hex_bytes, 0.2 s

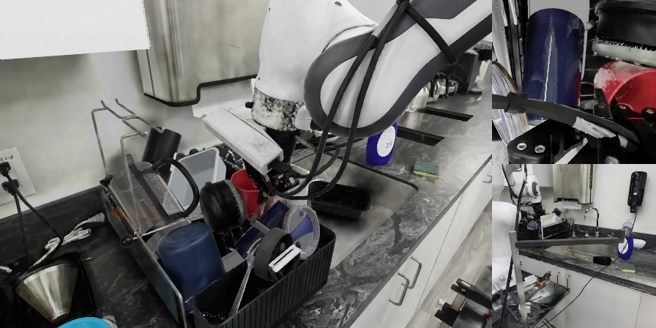R 25 306 451, -14 98 16, -63 -21 75, 4. Camera 640, -1 46 89, 100 2 0

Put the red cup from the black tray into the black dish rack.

8058047FF7F07FD7FDB5D
